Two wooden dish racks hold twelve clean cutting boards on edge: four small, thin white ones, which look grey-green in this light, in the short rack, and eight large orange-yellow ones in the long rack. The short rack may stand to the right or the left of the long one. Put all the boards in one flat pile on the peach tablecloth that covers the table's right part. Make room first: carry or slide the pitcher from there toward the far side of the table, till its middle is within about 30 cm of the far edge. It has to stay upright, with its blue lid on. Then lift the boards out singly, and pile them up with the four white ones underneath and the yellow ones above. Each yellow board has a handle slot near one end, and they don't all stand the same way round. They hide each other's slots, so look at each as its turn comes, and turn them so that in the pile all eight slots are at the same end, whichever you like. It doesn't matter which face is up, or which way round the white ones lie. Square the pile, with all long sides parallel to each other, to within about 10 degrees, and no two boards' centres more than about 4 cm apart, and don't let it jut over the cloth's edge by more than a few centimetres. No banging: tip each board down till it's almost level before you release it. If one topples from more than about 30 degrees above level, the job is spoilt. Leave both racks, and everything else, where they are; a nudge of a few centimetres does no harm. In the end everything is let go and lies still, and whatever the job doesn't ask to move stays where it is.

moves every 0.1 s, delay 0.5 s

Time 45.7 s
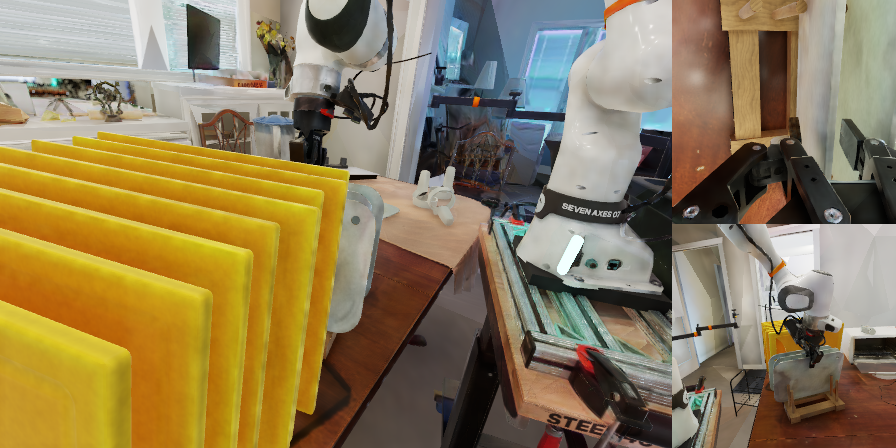C525 R487558397495596474471474408030e579419392

R500502500500500501493
R500502500
R500502500
R500502500
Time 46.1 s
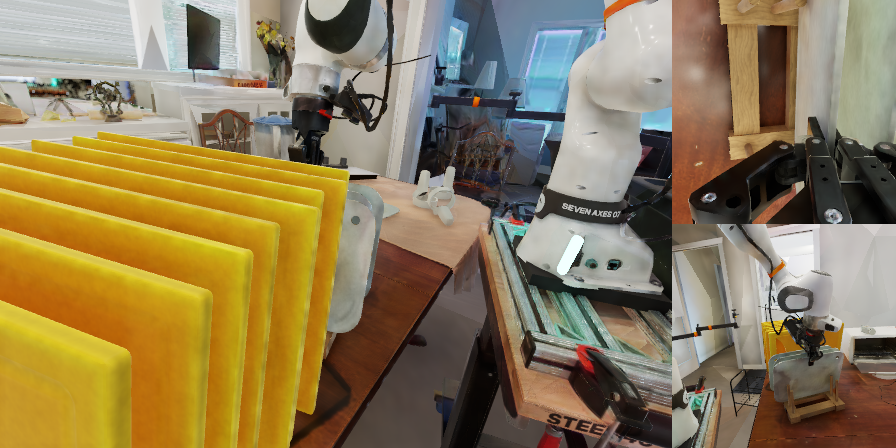C525 R486558396494597475472474408006e580419392

R500502500
R501497501
R501493503
R503472508
R504452513
R507431519
R511417523
R513433519
R515436518
R517439517502501497493
R515454514502502496493
R513468512502502496493
R511481508501502496493
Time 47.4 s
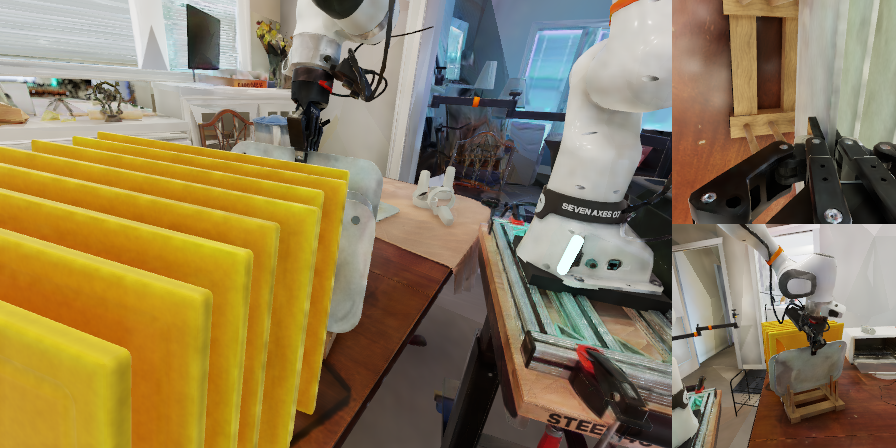C525 R485543400491596474474472408006e586416391

R511490507501502496493
R510492507501502496493
R509492507501502497493
R507492506501502497493
